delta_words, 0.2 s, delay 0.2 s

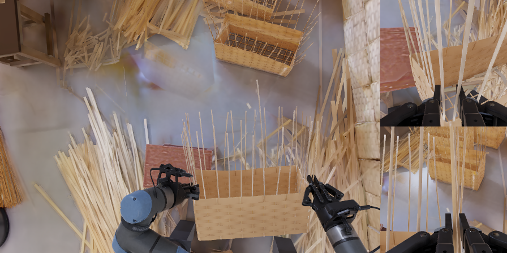R 236 973 -174, -26 67 70, 97 21 15, 11. L -160 956 -210, 35 94 -1, 93 -35 -13, 20. Camera 1263, -18 98 0, 98 18 0

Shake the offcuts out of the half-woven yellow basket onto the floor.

R right 93 down 88 away 8 tipnear 19 cw 1 tipright 1 close 11 L right 92 down 89 away 20 tipnear 19 cw 1 tipright 1 close 20
